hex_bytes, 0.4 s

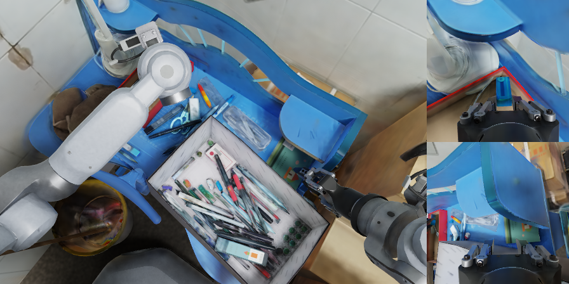R 190 649 143, -33 80 51, 60 59 -54, 40. L -117 731 465, -11 81 57, 92 -13 37, 26. Camera 780, 1 95 32, 100 -1 0

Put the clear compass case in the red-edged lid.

8008008008008008008EC7F58007FD80A7FF8108A5
